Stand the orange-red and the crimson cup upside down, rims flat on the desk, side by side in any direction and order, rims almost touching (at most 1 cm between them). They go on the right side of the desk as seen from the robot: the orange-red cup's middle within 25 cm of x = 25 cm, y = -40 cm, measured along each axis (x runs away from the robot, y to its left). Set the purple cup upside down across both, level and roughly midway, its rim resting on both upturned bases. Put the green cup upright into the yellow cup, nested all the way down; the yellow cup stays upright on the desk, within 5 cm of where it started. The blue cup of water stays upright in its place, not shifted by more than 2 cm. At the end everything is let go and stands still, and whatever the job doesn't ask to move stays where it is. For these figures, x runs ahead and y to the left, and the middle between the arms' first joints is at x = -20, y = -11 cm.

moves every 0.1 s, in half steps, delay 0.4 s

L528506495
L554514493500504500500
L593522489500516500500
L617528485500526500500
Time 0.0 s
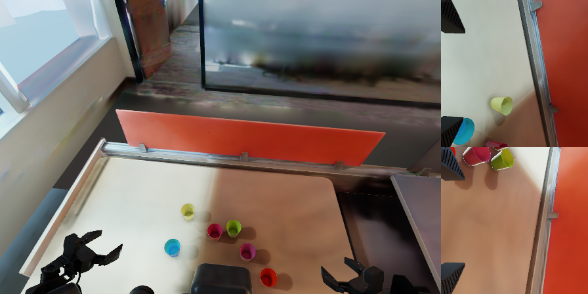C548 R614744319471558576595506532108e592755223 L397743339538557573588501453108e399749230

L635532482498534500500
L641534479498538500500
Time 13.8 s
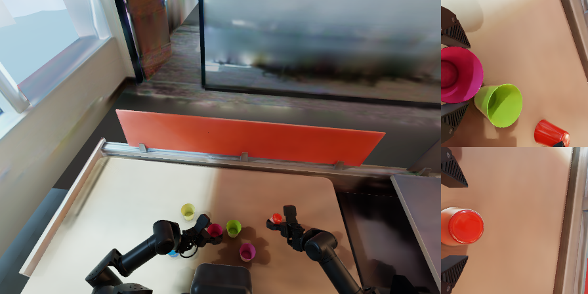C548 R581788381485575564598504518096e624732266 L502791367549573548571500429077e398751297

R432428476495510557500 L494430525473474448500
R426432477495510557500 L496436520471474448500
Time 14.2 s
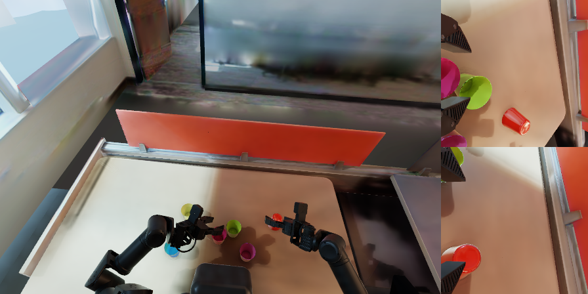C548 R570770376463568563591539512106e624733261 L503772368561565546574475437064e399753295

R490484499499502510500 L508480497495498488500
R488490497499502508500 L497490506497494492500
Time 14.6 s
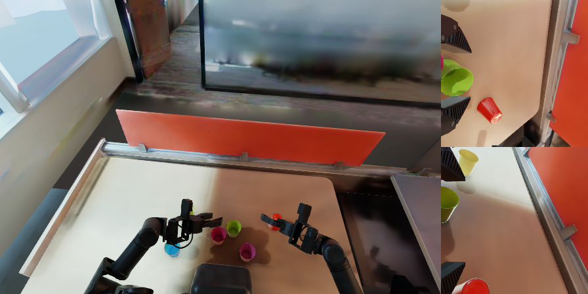C548 R562763373451560563581558508106e622737258 L503764371569557545572454448063e399755291

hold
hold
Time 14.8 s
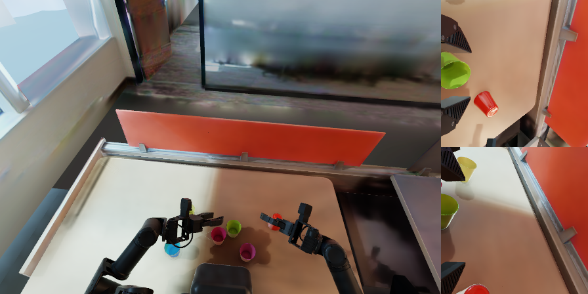C548 R560761373449558563579561507106e621738258 L504762371571555545571450450063e399755290

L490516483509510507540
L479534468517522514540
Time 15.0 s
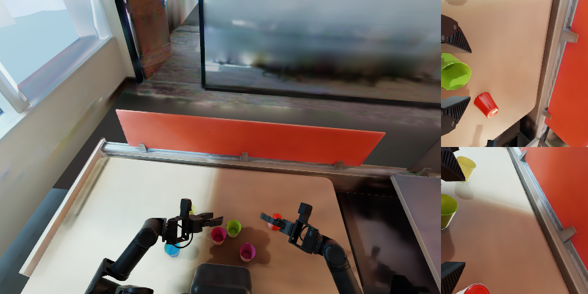C548 R560761373449558563579561506106e621738258 L503763371570555545571450450063e399756290

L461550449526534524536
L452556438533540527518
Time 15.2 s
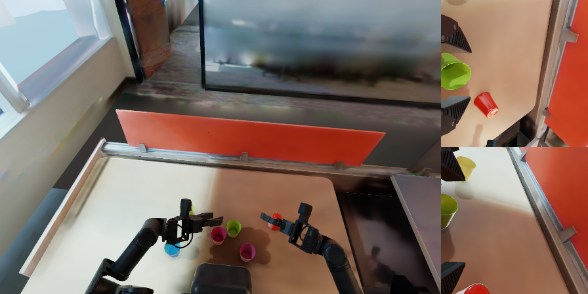C548 R560761373449559563579561506106e621738258 L503763371570555545571450450063e399756290

L460560439533542531507
L473560444533544531500
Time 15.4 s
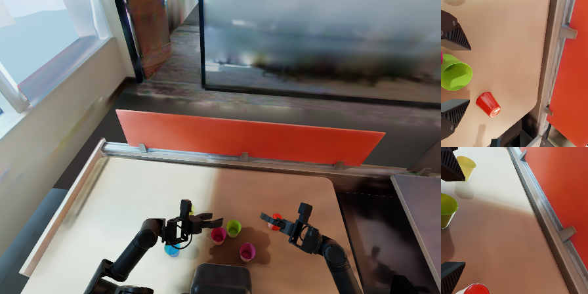C548 R560761373449559563579561506106e621738258 L502764369571554544569455444080e397755288

L499554466526538524500
L518552482518528518500
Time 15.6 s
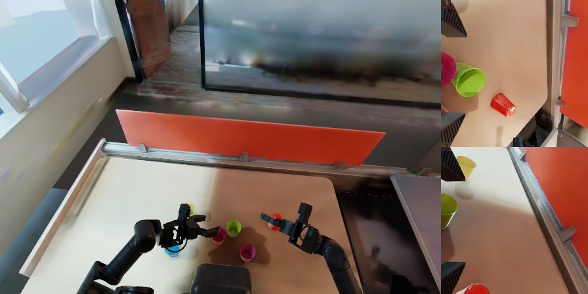C548 R560761373449559563579561506106e621738258 L498769364572556541565468431103e391751285

L518528496509514509500
L508508497
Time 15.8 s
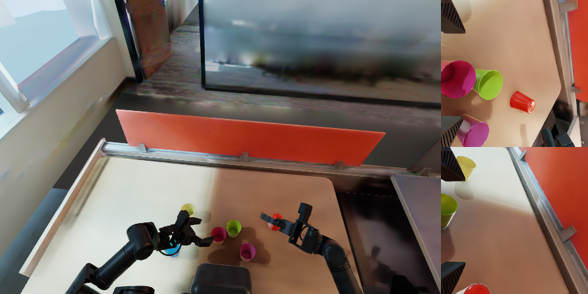C548 R560761373449559563579561506106e621738258 L494776359571559538553489416108e384744282

hold
hold
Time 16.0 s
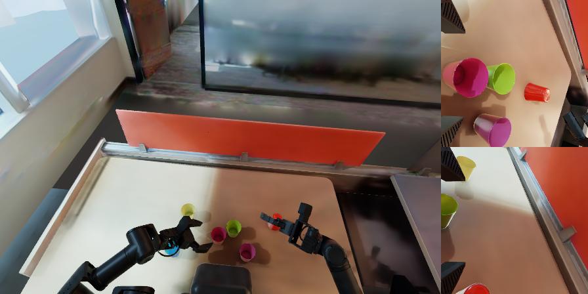C548 R560761373449559563579561506106e621738258 L495781357571562534544499410108e383742283

hold
R496498498 L519518510
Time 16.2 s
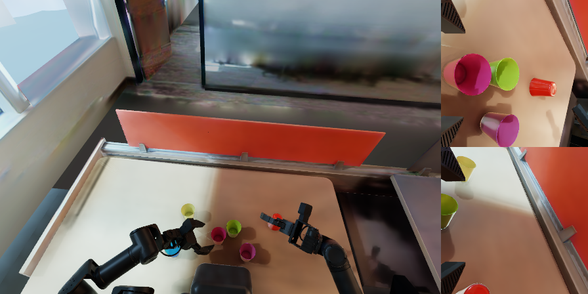C548 R560761373449559563579561506106e621738258 L496782356571562533543500410108e383742284

R490494499500500502500 L538532519
R484492497501500506500 L544538516498500500494
R482490498501500508500 L538534517500500500494
R482490496499502510500 L532530515500500500488
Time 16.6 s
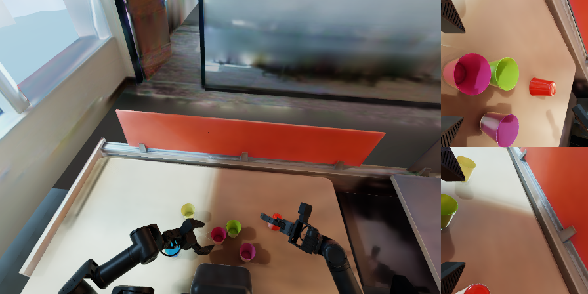C548 R560761373449559563579561506106e621738258 L497783357571562534543501410108e385744285

R480488496497504514500 L527524512498500500491
R477488494497504516500 L519516508498500500487
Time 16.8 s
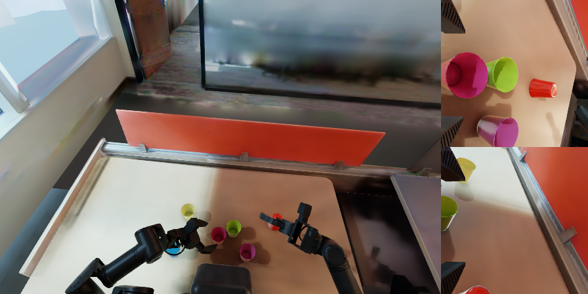C548 R559760373449558563578562506106e621738258 L501786359571562534543500410107e388747287

R475486494498504518500 L513514507500500500491
R473484494498504520500 L506508503500500500468
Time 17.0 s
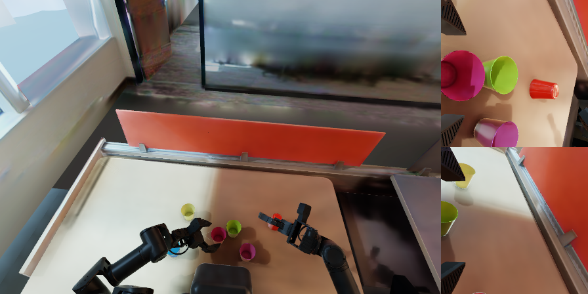C548 R557759372447556564576565506106e620739258 L504789360571562534543500410103e391749288

R473484492498504520500 L504504500500500500471
R473482492498504520500 L502500500500500500478
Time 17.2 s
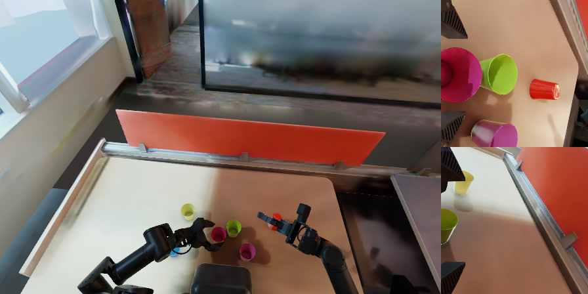C548 R554757372444553564571570504106e619741257 L507792362571562534543500410095e394751290

R473482492498504520500 L502502500500500500487
R473482492498504520500 L500478500500500500487
